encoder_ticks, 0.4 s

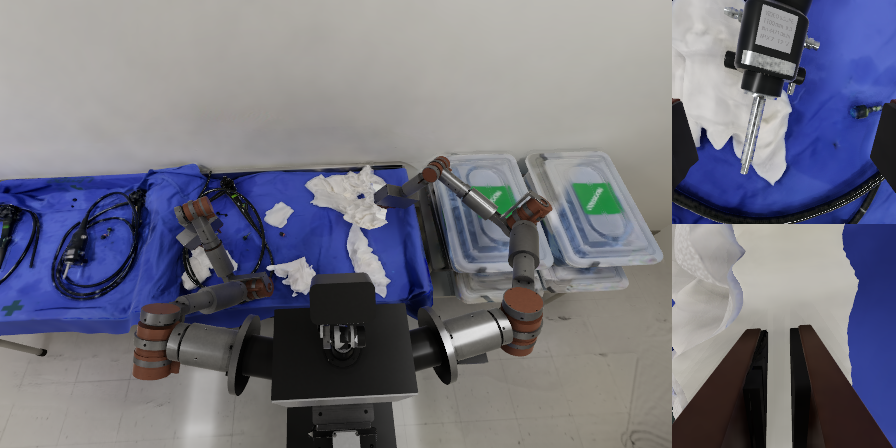R joints -28 53 34 -78 82 74 39, 546 -188 152, 10 48 -87, 11 -88 -47, 7. L joints -121 -106 72 -120 31 128 -21, 452 465 144, 24 3 -97, 66 -74 14, 72. Camera -174 22 1321, 49 -3 -87, -5 -100 0
1727,2655,2434,1164,2979,2890,2487,7,667,837,2868,686,2396,3501,1807,72

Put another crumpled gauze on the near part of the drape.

1758,2737,2258,1042,2878,2778,2732,0,669,834,2870,684,2398,3501,1806,72
